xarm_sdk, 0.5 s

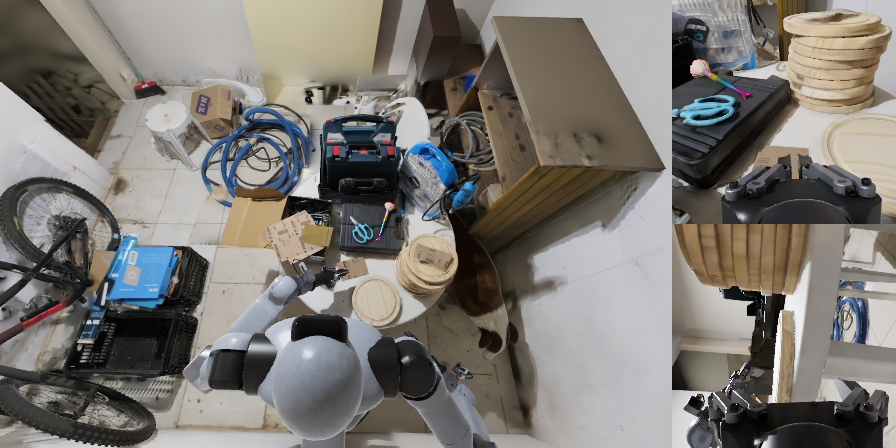R 105 -326 7, 79 61 -8, 0 -13 -99, 90. L 335 -83 79, 35 -81 -47, -92 -39 -1, 8. Camera 26 -18 1247, 41 -1 -91, 1 -100 2
right.set_servo_cartesian([105.3, -326.0, 7.0, -94.7, -5.8, -52.1])
right.set_gripper_position(850)
left.set_servo_cartesian([334.6, -83.0, 78.7, -179.1, -62.1, -67.5])
left.set_gripper_position(73)

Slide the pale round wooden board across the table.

right.set_servo_cartesian([102.5, -307.2, -6.9, -93.8, -1.8, -53.6])
left.set_servo_cartesian([336.0, -96.9, 63.2, -179.5, -60.5, -68.2])
left.set_gripper_position(77)
